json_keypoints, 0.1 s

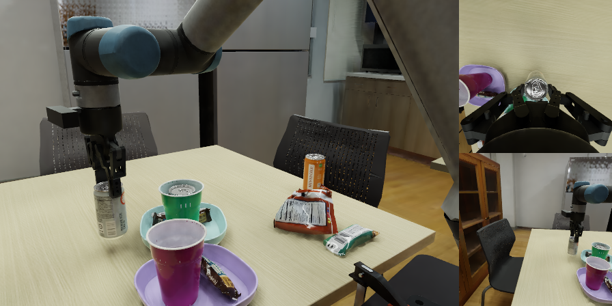R 638 168 140, 0 0 -100, 100 0 0, 54. Camera 17 401 389, 72 -63 -28, -66 -75 0
{"arm": {"points": [638.6, 168.4, 260.4, 601.1, 168.0, 140.5, 675.1, 167.9, 140.2]}}

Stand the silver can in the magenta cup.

{"arm": {"points": [571.0, 163.4, 338.3, 554.0, 163.0, 218.3, 588.0, 162.9, 218.3]}}
